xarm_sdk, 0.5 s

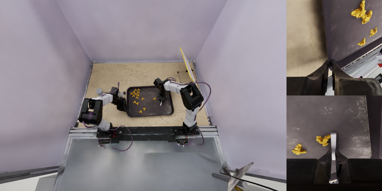R 267 -138 18, 7 -15 -99, -38 -92 11, 8. L 187 176 23, 1 -52 -85, 3 -85 52, 8. Camera -153 43 962, 45 -1 -89, -3 -100 0
right.set_servo_cartesian([267.1, -138.4, 18.1, 173.4, -6.8, -21.5])
right.set_gripper_position(74)
left.set_servo_cartesian([187.0, 175.8, 23.0, 148.4, 0.5, 1.8])
left.set_gripper_position(73)

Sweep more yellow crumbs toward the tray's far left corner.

right.set_servo_cartesian([290.5, -59.2, 15.1, 175.9, -5.0, -22.2])
right.set_gripper_position(0)
left.set_servo_cartesian([187.0, 175.8, 23.1, 148.4, 0.5, 1.8])
left.set_gripper_position(0)
